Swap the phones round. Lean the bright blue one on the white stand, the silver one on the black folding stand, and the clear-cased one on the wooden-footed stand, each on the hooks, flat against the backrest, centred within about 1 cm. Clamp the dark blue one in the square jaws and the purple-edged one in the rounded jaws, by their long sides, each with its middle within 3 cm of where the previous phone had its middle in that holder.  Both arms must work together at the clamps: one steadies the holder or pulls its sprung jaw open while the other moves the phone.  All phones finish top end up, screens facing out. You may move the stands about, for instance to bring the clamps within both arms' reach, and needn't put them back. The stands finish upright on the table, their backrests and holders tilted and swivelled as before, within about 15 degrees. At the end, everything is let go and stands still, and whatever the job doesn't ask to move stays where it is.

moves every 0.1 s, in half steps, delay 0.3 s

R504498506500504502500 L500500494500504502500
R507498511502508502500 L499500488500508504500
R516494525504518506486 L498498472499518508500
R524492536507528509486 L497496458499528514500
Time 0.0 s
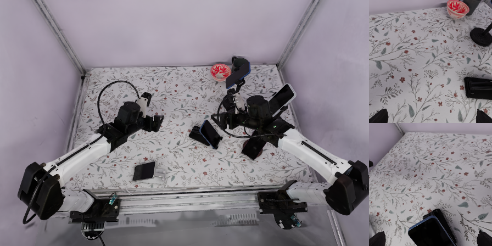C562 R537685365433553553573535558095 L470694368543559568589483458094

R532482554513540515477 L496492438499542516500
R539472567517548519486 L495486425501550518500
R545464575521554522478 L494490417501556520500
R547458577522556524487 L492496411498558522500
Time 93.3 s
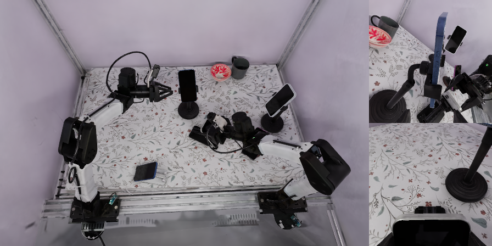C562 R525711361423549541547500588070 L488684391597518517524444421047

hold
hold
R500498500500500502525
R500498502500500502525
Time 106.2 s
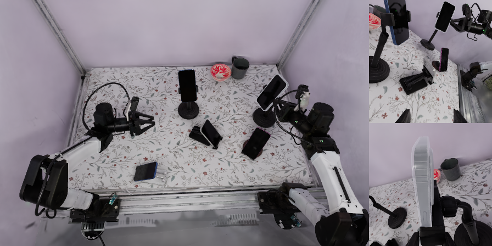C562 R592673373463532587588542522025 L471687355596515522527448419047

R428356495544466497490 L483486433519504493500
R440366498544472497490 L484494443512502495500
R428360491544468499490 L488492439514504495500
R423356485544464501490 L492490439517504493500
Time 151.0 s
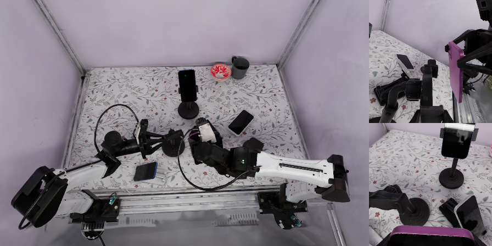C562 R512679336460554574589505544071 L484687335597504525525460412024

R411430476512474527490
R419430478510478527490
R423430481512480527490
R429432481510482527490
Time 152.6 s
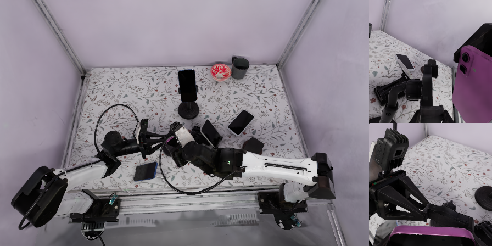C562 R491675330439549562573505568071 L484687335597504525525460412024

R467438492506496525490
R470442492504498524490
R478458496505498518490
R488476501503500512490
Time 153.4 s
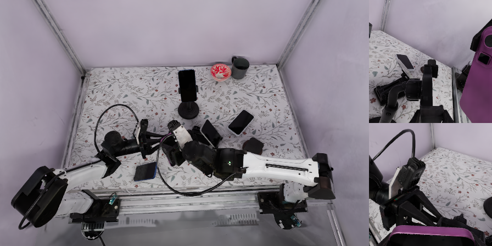C562 R486667328432541561570511570071 L484687335597504525525460412024

R504502502
R504502502
R504502502
R504502502
R504502502
R504502502
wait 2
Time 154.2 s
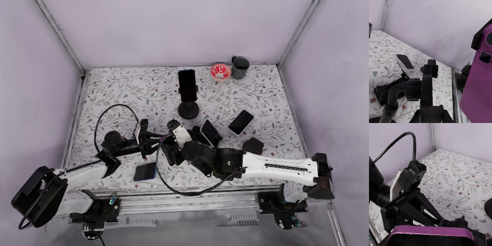C562 R486667328432540562570512570071 L484687335597504525525460412024

hold
R502504506
R499508510
R496512524
R492518531
R492518531500498500490
R490518531
R486516523502494502490
R486518521502492502490
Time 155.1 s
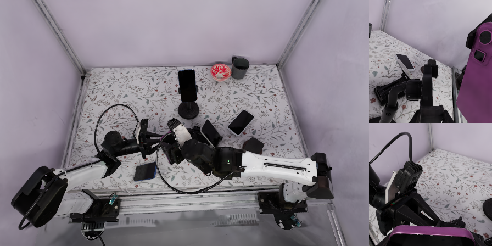C562 R486668331433540563572511569071 L484687335597504525525460412024

R487522519500494500490
R489526517500494498490
R489530515500494496490
R491530515500492498490
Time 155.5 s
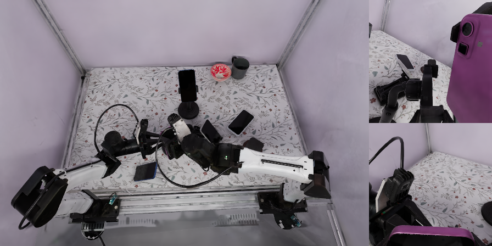C562 R485668335433538564572512568071 L484687335597504525525460412024

R491526513500492498490
R493524512498492498490
R494524506498494496490
R494526502498494496490
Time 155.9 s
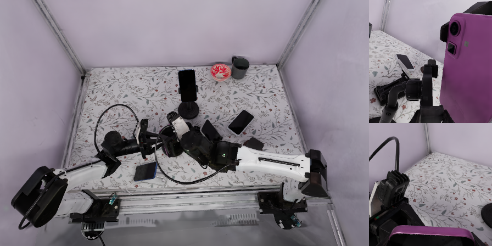C562 R485669338433538564572512568071 L484687335597504525525460412024

R494524500498494496490
R494522500498494498490
R496520500498494498490
R494520500498494498490
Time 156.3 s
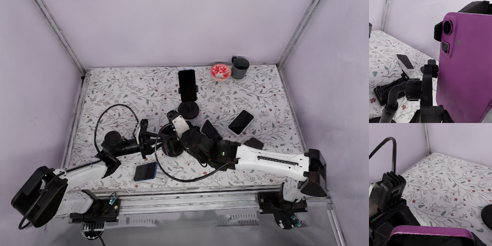C562 R484669339433538564572512568071 L484687335597504525525460412024

R496520500498494496490
R498518500
R500512500
R500504500
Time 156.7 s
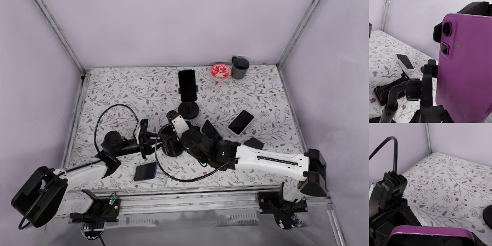C562 R484670339432538563571512569071 L484687335597504525525460412024

hold
hold
hold
hold
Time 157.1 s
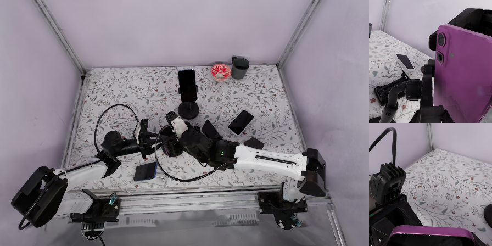C562 R484672339432540561570511571071 L484687335597504525525460412024

R504498504502504500490 L500502500
R506498506
R513500513504510496490 L498502500
R521502518504516494490 L496504500
R528506526507522490490 L492506499
R536508531507526486490 L490506497
R542512533507528480490 L484510497498500500490
R546514535508530478490 L480512495
R551516540510534475490 L475514490496500502490
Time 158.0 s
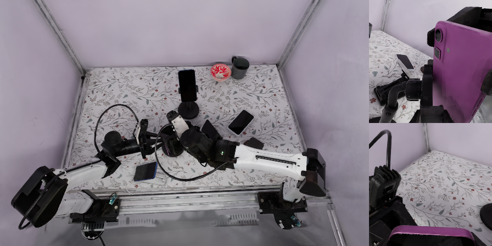C562 R485672340435539565573510568071 L484687335597504525524460412024

R557518546512538471490 L467516488
R565518551512540469490 L461518487494500504490
R574520555514542467490 L461520487496502504490
R584520562515544465490 L463522489496502504490
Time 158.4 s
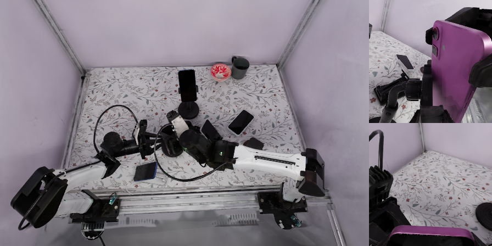C562 R485672341437539567575508566071 L483687335597503525524460412024

R590520565515546463490 L468522494
R595522571517548459490 L468522496496498504490
R601522575517550457490 L466524496496498504490
R607522578519552455490 L464524495496498506490
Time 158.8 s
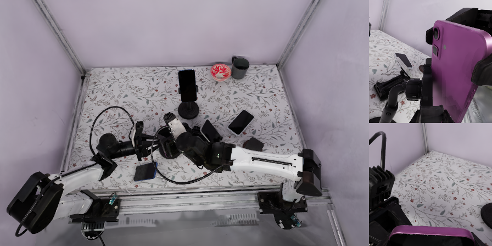C562 R482672338435539566574510567071 L480687333597503524523459412024

R607522578519552455490 L468524496496498506490
R607522578519552455490 L474522498496498506490
R609522578519552455490 L476524498496498504490
R607522576519552455490 L478524498
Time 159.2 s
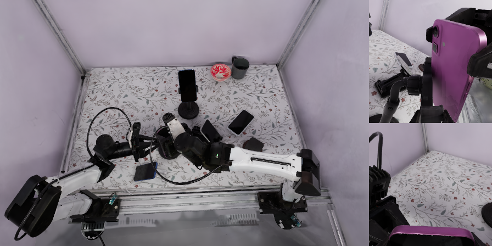C562 R482672338436539566574510566071 L478687332597503524523459412024

R607522576519550457490 L480524499
R607522576519550457490 L484522501496498504490
R607522576519550457490 L484522501496498504490
R607522576519550457490 L484522501496498506490
